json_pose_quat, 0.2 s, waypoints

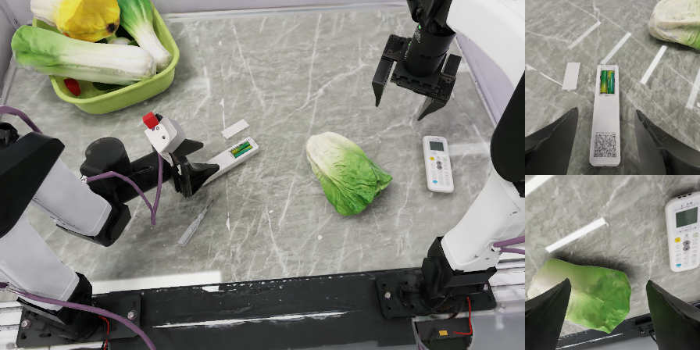R 330 -292 132, 17 -9 -98, -47 -88 0, 80. L 276 87 77, 52 -84 -12, -85 -53 1, 59. Camera -130 9 715, 48 -4 -87, -8 -100 0
{"right": {"position": [0.330, -0.292, 0.132], "rotation": [0.025, 0.966, -0.241, 0.095], "gripper": 0.080}, "left": {"position": [0.276, 0.087, 0.077], "rotation": [0.327, 0.654, -0.360, 0.580], "gripper": 0.059}}

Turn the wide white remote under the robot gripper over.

{"right": {"position": [0.318, -0.326, 0.140], "rotation": [0.017, 0.972, -0.194, 0.135]}, "left": {"gripper": 0.060}}
